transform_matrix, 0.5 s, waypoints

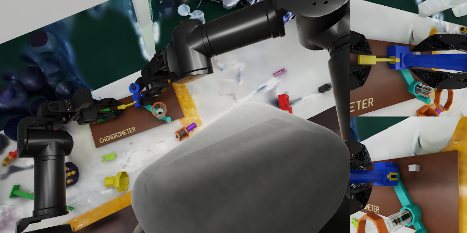R 406 75 83, 0 50 -87, -100 0 0, 32. L 405 156 36, 0 -71 -70, -100 0 0, 16. Camera 145 34 873, 19 -7 -98, -34 -94 0
right matrix: -0.002 -1.000 0.002 0.406 -0.866 0.003 0.501 0.075 -0.501 -0.001 -0.866 0.083; gripper: 0.032
left matrix: 0.001 -1.000 0.001 0.405 -0.700 -0.001 -0.714 0.156 0.714 0.000 -0.700 0.036; gripper: 0.016

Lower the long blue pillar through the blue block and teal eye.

right matrix: -0.006 -1.000 0.004 0.405 -0.866 0.007 0.500 0.075 -0.500 -0.001 -0.866 0.083; gripper: 0.033
left matrix: 0.004 -1.000 -0.002 0.405 -0.696 -0.001 -0.718 0.147 0.718 0.004 -0.696 0.036; gripper: 0.000
